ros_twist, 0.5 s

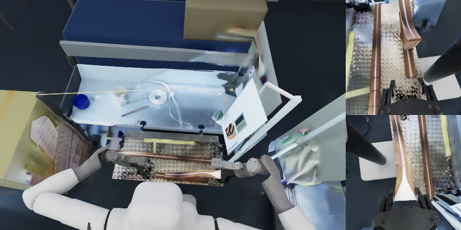R 246 -253 192, 2 47 -88, 100 -7 -1, 47. L 272 108 75, -6 -75 -66, -100 7 1, 54. Camera 36 -34 1229, 46 3 -89, 7 -100 1

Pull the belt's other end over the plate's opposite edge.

right_twist: {linear: {x: 0.000, y: 0.000, z: 0.000}, angular: {x: 0.00, y: 0.00, z: 0.00}}
right_gripper: {position: 0.036}
left_twist: {linear: {x: -0.025, y: -0.038, z: -0.029}, angular: {x: -0.03, y: -0.02, z: 0.05}}
left_gripper: {position: 0.053}
